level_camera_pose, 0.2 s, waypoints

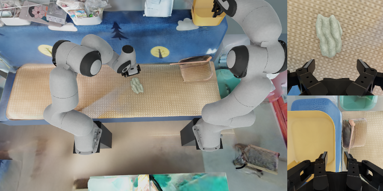R 430 829 869, -1 100 7, 1 7 -100, 35. L -97 1228 652, 0 100 0, -95 0 -31, 85. Camera 1360, 0 93 36, 100 0 0
R608707467499600507501507400035 L476807413500600500405500469085

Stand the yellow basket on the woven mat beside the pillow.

R608716468499600508502508400035
